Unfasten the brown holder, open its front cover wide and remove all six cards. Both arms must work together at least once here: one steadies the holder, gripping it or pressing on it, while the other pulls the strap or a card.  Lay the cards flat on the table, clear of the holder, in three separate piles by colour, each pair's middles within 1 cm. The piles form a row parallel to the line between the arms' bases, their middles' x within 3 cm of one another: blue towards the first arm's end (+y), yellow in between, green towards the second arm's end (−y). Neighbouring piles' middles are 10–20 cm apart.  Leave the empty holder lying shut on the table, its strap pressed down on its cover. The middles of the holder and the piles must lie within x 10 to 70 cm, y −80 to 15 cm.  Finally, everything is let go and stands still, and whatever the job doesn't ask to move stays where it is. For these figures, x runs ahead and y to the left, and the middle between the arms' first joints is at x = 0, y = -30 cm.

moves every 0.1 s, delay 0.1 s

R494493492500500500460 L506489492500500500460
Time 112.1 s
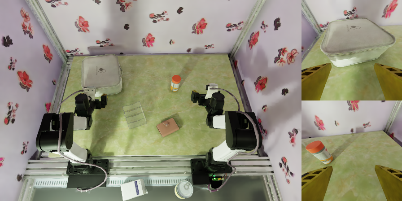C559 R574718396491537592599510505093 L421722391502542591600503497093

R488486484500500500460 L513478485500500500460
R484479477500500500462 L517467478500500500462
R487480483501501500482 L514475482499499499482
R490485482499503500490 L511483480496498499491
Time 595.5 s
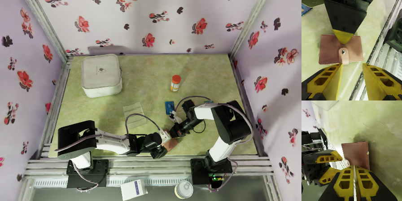C559 R525736332431565466559576526000 L515735319559578522552485416041

R506481502 L498466506511506504500
R507476503 L499469507511504504500
R507473505 L499468508511504503500
R506473506501500503500 L504466508509503499500
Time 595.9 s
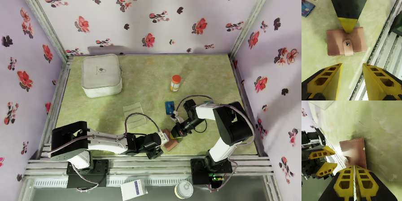C559 R528735332433567467561575526000 L511734319551583524549495413041

R505475504500499503500 L508467509507501496500
R505477502500499503500 L511467508506501494500
R505478502500499503500 L513467509505500492500
R505478502500500503500 L515466509505500491500
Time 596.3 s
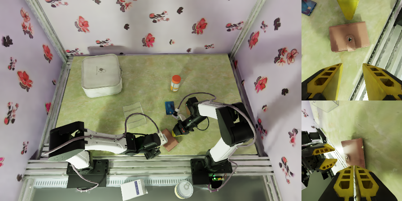C559 R530733334434567467561574527000 L507734319546585525547500412041

R504478503500500504500 L515465509505500490500
R501480502500500504500 L516466509505500490500
R499481501500500504500 L516467509505500490500
R498483500500500503500 L515469509504499491500
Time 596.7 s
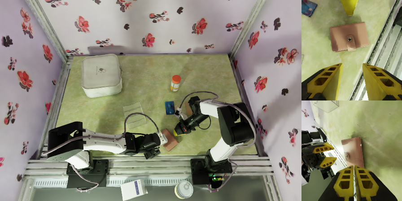C559 R532731334434567467561574527000 L507733319547585525547500412041

R498483501500500503500 L515469509504499491500
R497483502500500503500 L515472508504499491500
R497485502500501503500 L511481505503500494500
R498489499499501503500 L505492503501500497500
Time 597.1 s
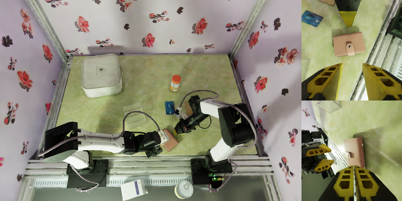C559 R532729335433567467561574529000 L511726320553580528547500412041

R498494497498501503500 L502498501
R498496498498501503500 L502499501
R497497500 L502499501
R498499500 L502499501
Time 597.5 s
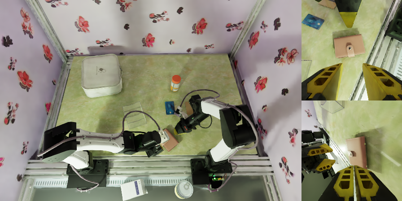C559 R532727335432565467560576527000 L511726321553580528546500411041

L502499501
L502499501
L502499501
L502499501
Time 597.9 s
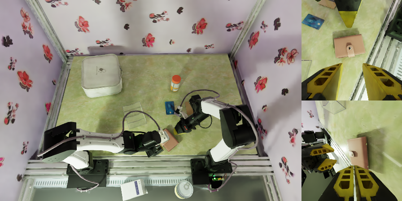C559 R531727335431564467559576527000 L511726321553580528547500412041

L502499500
hold
hold
hold
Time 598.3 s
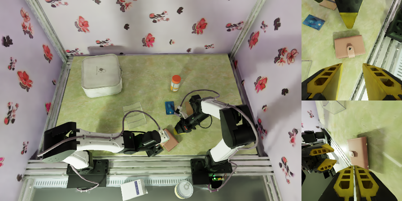C559 R531727335431564467559576527000 L511725321553580528547500412041

hold
hold
R507486504501500499540 L493485500500500500528
R515472508501500499540 L485470502500500500528
R523461513504499495540 L471460505500500501515
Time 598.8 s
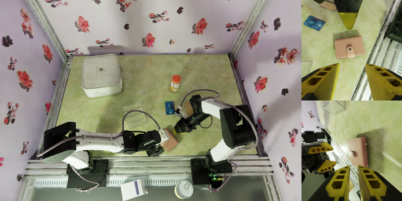C559 R532726336431564467559577526027 L511723321554579529547500412062

R528458512507497491531 L459461507499500504500
R527471504508496486523 L449479507498501508500
R525484498507497483508 L444495505496503511500
R523493496506498482500 L445505503495504512500
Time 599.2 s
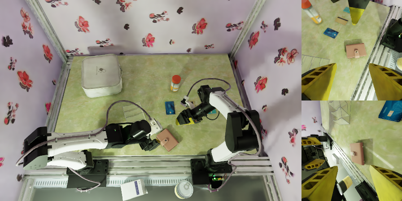C559 R538714343433570476562571534069 L503706327559574533550499413069

R522496501507500482500 L445508502495504511500
R522495506509502481500 L445511499495505511500
R522495508510503482500 L446513497495505510500
R522495510511504482500 L446515496494506510500
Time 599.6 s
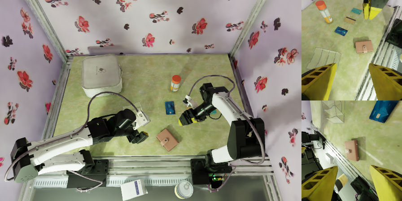C559 R543712344444581483571558541069 L487699334557574536552501415069

R522496511512505482500 L448516495494506509500
R521496513513506482500 L450515494493507508500
R523494518517508482500 L466518487493508507500
R524494521520510481500 L481521482492509507500
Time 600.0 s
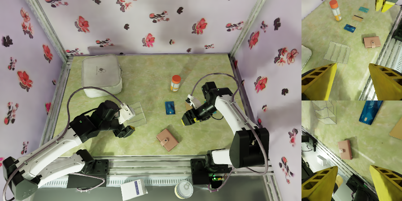C559 R548711345454588494579544543069 L472697339555574539554504416069

R526494523522512480500 L493522479492509506500
R526496523522513481500 L496521481492507505500
R520500518515510485500 L496520483492505505500
R519501519515511486500 L496520484492504504500
